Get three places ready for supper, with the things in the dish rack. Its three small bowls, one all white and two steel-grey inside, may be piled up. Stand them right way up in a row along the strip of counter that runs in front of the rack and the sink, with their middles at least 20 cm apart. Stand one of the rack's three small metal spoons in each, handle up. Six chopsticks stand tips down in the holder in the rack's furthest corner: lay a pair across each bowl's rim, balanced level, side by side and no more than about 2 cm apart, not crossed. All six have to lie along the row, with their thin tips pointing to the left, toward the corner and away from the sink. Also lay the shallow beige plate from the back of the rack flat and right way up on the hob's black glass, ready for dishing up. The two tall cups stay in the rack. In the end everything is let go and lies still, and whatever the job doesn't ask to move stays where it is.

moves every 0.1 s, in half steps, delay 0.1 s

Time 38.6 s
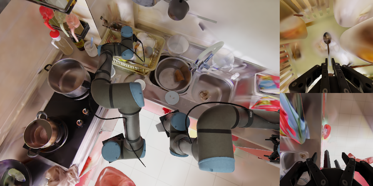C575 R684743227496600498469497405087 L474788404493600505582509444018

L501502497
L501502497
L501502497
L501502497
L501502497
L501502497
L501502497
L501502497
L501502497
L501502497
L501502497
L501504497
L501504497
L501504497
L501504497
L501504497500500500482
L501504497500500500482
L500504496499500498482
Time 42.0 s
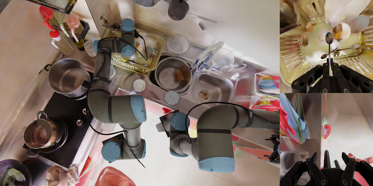C575 R684743227496600498469497405087 L476758391490600503584509446009

L520402385495502503492
L523424372492506502492
L523438364493510500492
L526470358491514501492
L527488355489514502492
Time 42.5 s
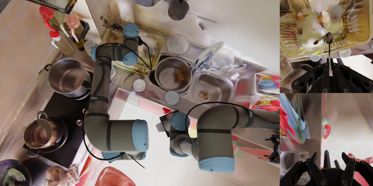C575 R684743227496600498469497405087 L481739359489599497581507441009

L527532362487514506492
L524562373488512507492
L519602400490512511492
L516616418491510512492
L510630440491508512492
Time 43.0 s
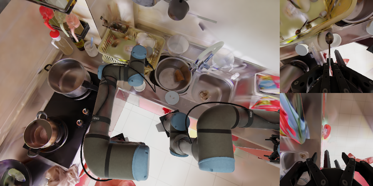C575 R684743227496600498469497405087 L486755333482598489574507433009

L509630453491506512492
L506602471494504509492
L505572481495502508492
L502532492
L500514496
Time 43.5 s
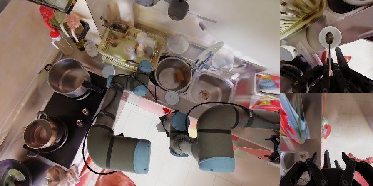C575 R684743227496600498469497405087 L488775326475596485571508430009

hold
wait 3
L500510500
L501522502
L501530502
L501528502
